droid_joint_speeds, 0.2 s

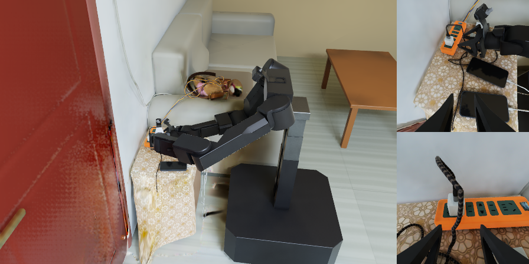R joints -28 2 29 -61 -18 -29 15, 619 -134 52, 93 -9 -36, -10 -100 0, 50. L joints 69 -32 -83 62 65 -44 -21, 559 83 185, 21 -76 -61, -96 -26 -1, 26. Camera 162 1500 1239, 11 -82 -56, -99 -14 0

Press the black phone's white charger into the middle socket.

[0.21, 0.04, 0.05, -0.32, 0.10, -0.14, 0.09, 0.38, 0.00, 0.00, 0.00, 0.00, 0.00, 0.00, 0.00, 0.73]
